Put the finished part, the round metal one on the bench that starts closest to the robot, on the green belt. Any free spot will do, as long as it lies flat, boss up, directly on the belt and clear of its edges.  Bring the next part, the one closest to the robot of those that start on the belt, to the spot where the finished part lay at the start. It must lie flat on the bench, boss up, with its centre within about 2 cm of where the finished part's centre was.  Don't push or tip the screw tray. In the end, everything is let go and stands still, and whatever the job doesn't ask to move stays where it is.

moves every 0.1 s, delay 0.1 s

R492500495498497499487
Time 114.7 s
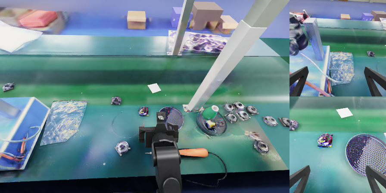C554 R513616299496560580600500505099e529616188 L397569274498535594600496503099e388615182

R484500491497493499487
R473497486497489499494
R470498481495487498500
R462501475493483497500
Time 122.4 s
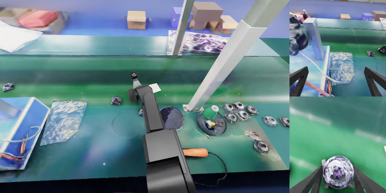C554 R489632351478579557593500537053e524590249 L397569274498535594600496503099e388615182

R504499501
R504499501
R504499501
R504499501500500500528
R503499501500500500528
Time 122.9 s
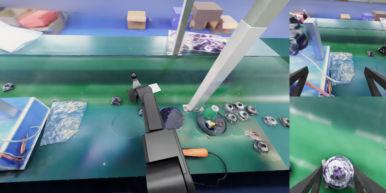C554 R489632351477579557593500537056e524590249 L397569274498535594600496503099e388615182

R503499501500500500521
R503499501
R503499501
R503499501
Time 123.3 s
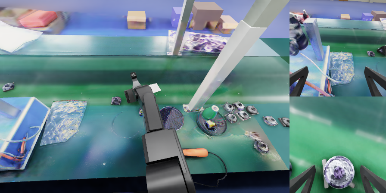C554 R488632351477579557593500538079e524589249 L397569274498535594600496503099e388615182

R502499500
R501489500
R499478499
R484466496503504501500
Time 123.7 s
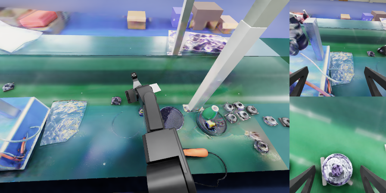C554 R490631350478581554593499538079e524590249 L397569274498535594600496503099e388615182

R471461492504507502500
R447474482504509502514
R431490474502511503514
R433503472500508504507
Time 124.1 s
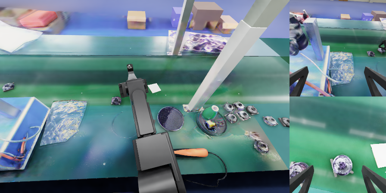C554 R483618347490579560598497521089e517593247 L397569274498535594600496503099e388615182

R447506478501507502500
R470508486501504501500e485504495
R480512490500500502500e498502498
R493510494
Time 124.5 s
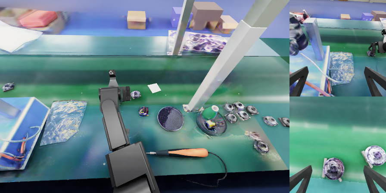C554 R465620341492578562599500512092e504596243 L397569274498535594600496503099e388615182

R500508495
R499509494
R498508494
R498508494
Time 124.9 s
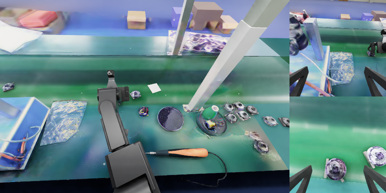C554 R465620341493578563599500512092e505596243 L397569274498535594600496503099e388615182

R498508495
R499506496
R499502498
hold
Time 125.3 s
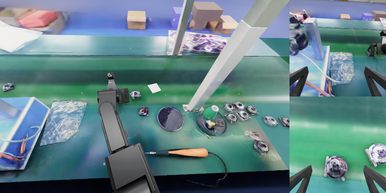C554 R464622339493578562599500512092e505597242 L397569274498535594600496503099e388615182

hold
R498508500
R498515500
R497519498
R496517497
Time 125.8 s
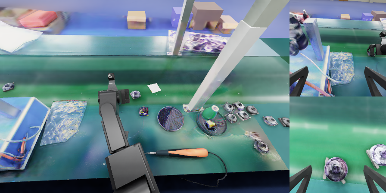C554 R465624340493578563599500512092e505597242 L397569274498535594600496503099e388615182

R496513498e505496505
R495509499e506495507
R502506502500500496500
R504506503
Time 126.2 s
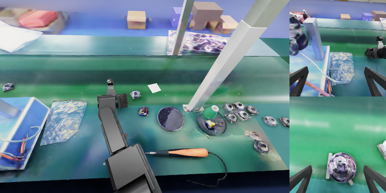C554 R462631338492579561599501512092e506597242 L397569274498535594600496503099e388615182

R500505503
R499502503
R499501502e504495506
R499501502e504495506
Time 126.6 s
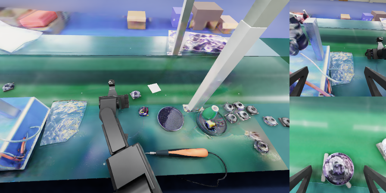C554 R463632338493579561599500510092e506597243 L397569274498535594600496503099e388615182

R500501502
R500500502
hold
R500501501499500500460
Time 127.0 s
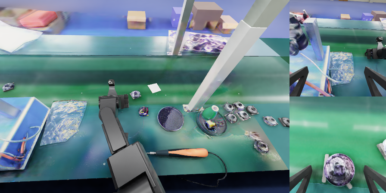C554 R463632339493579561599500511092e507596244 L397569274498535594600496503099e388615182

R500501501499500500460
R499500500500500500460
R501500500500500500477
R500499500500500500482
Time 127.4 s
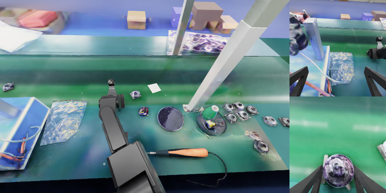C554 R463632339493579561599500511054e507596244 L397569274498535594600496503099e388615182

R500499501500500500482
R500500500500500500482
R501491495
R502481491
R505473479503498500490
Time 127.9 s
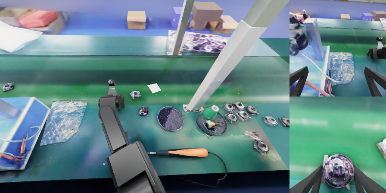C554 R463631338494581559599500511053e508596243 L397569274498535594600496503099e388615182

R507471467504497501490
R510476451505496501490
R510479441505494501490e536523459
R510484435505493502490e537521453
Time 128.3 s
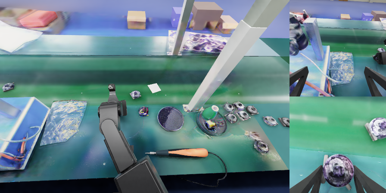C554 R468626322493582558599499514053e516603233 L397569274498535594600496503099e388615182

R511486434505493502490
R509491435504494502490
R508495437504494501490
R509498448504496501490
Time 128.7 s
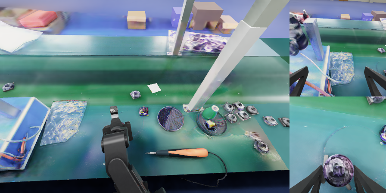C554 R474627295488581558598499521053e529611214 L397569274498535594600496503099e388615182

R507500457503496502490
R504502472503497501490
R502503482503499501490
R499503491
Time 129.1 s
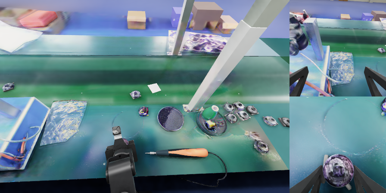C554 R478630281486580558597499524053e536612200 L397569274498535594600496503099e388615182

R499503496
R499501499
R500502498
R500502498
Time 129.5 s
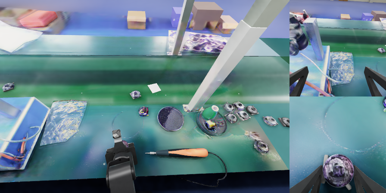C554 R477632280485579560597500524053e537613197 L397569274498535594600496503099e388615182

R500502498
R500501498
R500501497
R500501497
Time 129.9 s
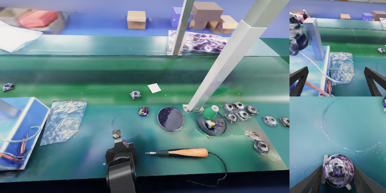C554 R477632280485579560597500524053e537613197 L397569274498535594600496503099e388615182

R500501497
R500501497
R500501497
R500501498
R500501498
R500501498
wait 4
R500501499499500500528
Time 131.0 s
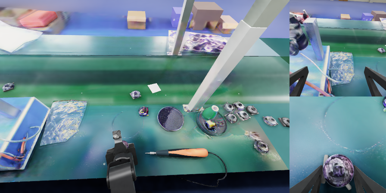C554 R477632279485578561597500524053e537613197 L397569274498535594600496503099e388615182

R500501499499500500528
R500501500500500500521
R504501503500501499505
R505501503
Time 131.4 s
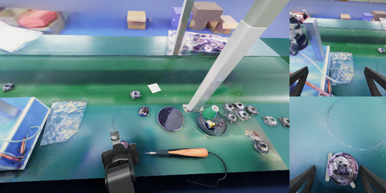C554 R476632278483578560596500526078e537613197 L397569274498535594600496503099e388615182

R505501503
R505501503
R505492503
R505483502
R505469499505501500500
R504456498510501502500
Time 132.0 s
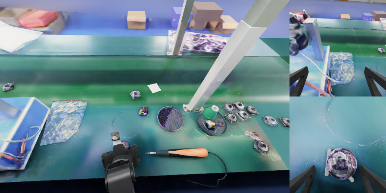C554 R477631276485581557597500525079e537613196 L397569274498535594600496503099e388615182

R502456492511500503500
R502463488510499503500
R501473489508499502510
R501478492507500502510
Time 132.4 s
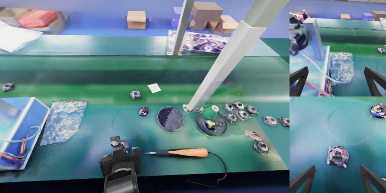C554 R479620272484575564597499525082e540612193 L397569274498535594600496503099e388615182

R498484498505500502506
R499488502504500501500
R499490505504500500500
R499490505504500500500
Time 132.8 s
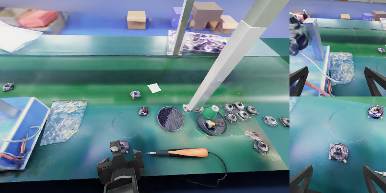C554 R480618269483574566597500525089e541612190 L397569274498535594600496503099e388615182

R499490504503500501500
R499490504503500501500
R499492504
R500495504
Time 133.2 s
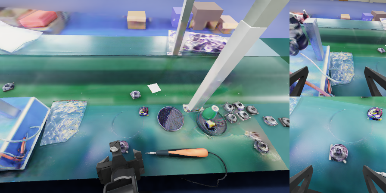C554 R479617269483573566597500525089e541612190 L397569274498535594600496503099e388615182

R500497502
R500497502
R500497502
R500498502
R500498502
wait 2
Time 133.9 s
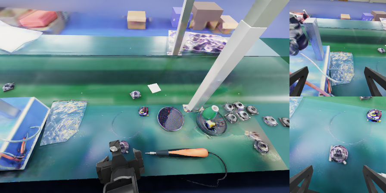C554 R479616270483572567597500525089e541612190 L397569274498535594600496503099e388615182

hold
hold
hold
hold
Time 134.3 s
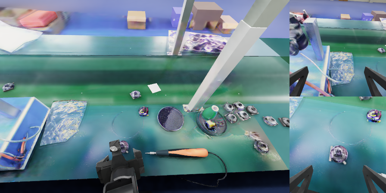C554 R479616270483572567597500525089e541612191 L397569274498535594600496503099e388615182

hold
hold
hold
hold
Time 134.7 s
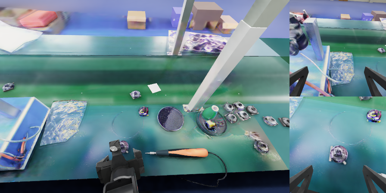C554 R479616270483572567597500525089e541612191 L397569274498535594600496503099e388615182

hold
hold
hold
hold
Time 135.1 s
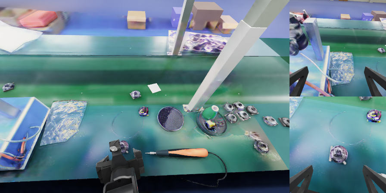C554 R479616270483572567597500525089e541612191 L397569274498535594600496503099e388615182

done
